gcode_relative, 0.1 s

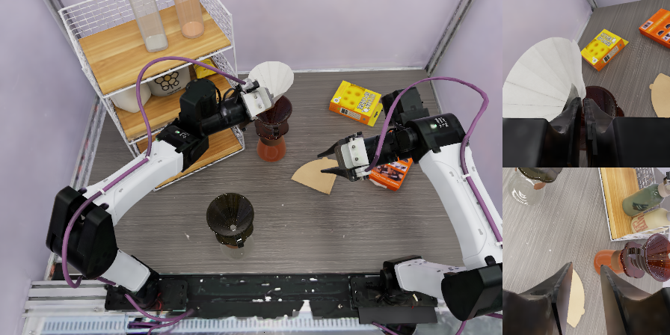R 211 -124 288, 0 89 -45, 82 25 51, 30. L 371 -11 304, 48 -87 -12, -79 -37 -49, 2. Camera -179 6 958, 50 3 -87, -1 -100 -4

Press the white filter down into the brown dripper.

T1 G91 G1 X0.0 Y0.0 Z0.0 A0.0 B0.0 C0.0 S30.4
T2 G91 G1 X0.0 Y0.0 Z0.0 A0.0 B0.0 C0.0 S0.0
